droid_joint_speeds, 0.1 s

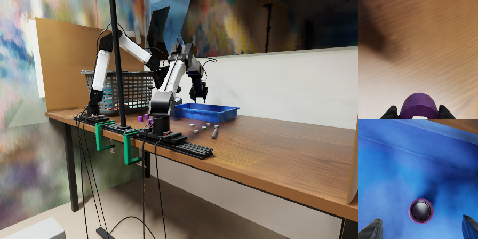R joints 22 141 121 -32 -1 1, 577 -9 93, 57 24 -78, 39 -92 0, 54. L joints -29 104 70 -38 20 -12, 319 15 93, 10 -43 -90, -37 -86 36, 26. Camera -519 -792 242, 74 64 -20, 66 -75 0

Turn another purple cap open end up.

[-0.07, -0.65, -0.94, 0.31, -0.28, 0.08, 0.45, 0.20, 0.10, 0.28, -0.32, 0.56, -0.29, 0.79]
